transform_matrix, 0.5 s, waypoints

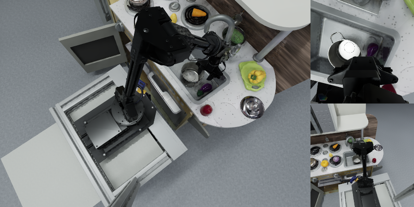R 313 -35 104, 0 0 -100, 31 -95 0, 29. Camera -4 -153 675, 16 22 -96, 81 -58 0
matrix: 0.952 0.305 0.005 0.313 0.305 -0.952 0.002 -0.035 0.005 -0.001 -1.000 0.104; gripper: 0.029

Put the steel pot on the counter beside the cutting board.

matrix: 0.937 0.350 -0.006 0.310 0.350 -0.937 -0.004 -0.027 -0.007 0.002 -1.000 0.087; gripper: 0.030
